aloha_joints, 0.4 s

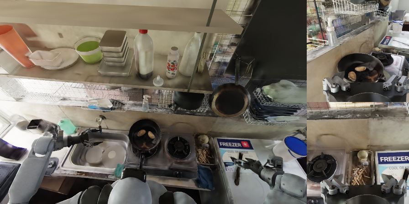R joints -32 -71 -29 100 107 -24 -62, 263 -563 607, 64 7 -76, 5 -100 -5, 90. L joints 154 -26 -140 -112 -76 22 68, 339 298 588, 45 -81 -37, -88 -48 -1, 90. Camera -56 -66 1383, 68 4 -73, 8 -100 2
[2.695, -0.448, -2.441, -1.955, -1.324, 0.385, 1.187, 1.00, -0.557, -1.230, -0.505, 1.751, 1.859, -0.427, -1.079, 1.00]

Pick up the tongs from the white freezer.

[2.656, -0.280, -2.377, -1.924, -1.233, 0.373, 1.236, 1.00, -0.655, -1.214, -0.563, 1.711, 1.899, -0.445, -1.032, 1.00]
